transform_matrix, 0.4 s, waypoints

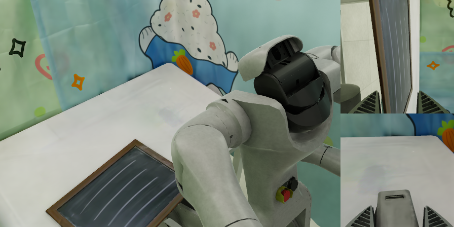R 338 -189 47, 88 -6 -47, -7 -100 0, 64. L 82 193 52, 96 -7 -28, 28 -2 96, 49. Camera -311 523 961, 57 -47 -67, -64 -77 0
right matrix: 0.473 -0.068 0.878 0.338 -0.034 -0.998 -0.059 -0.189 0.880 -0.002 -0.474 0.047; gripper: 0.064
left matrix: 0.075 0.279 0.957 0.082 0.997 -0.022 -0.072 0.193 0.001 0.960 -0.280 0.052; gripper: 0.049

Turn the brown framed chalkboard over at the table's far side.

right matrix: 0.467 -0.071 0.881 0.339 -0.037 -0.997 -0.061 -0.191 0.883 -0.004 -0.468 0.034; gripper: 0.036
left matrix: 0.077 0.287 0.955 0.082 0.997 -0.025 -0.073 0.193 0.003 0.958 -0.288 0.052; gripper: 0.050
